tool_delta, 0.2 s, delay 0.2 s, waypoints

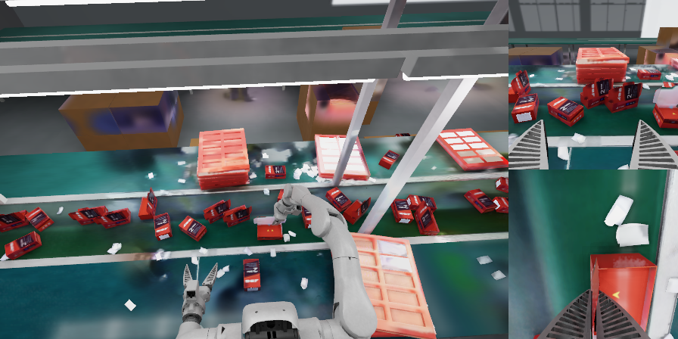R 94 1262 751, -25 97 7, 1 7 -100, 3. L -248 1094 436, -5 36 93, 100 0 5, 119. Camera 1324, -1 73 68, 100 2 0

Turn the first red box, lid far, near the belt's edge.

R505503511499500496497
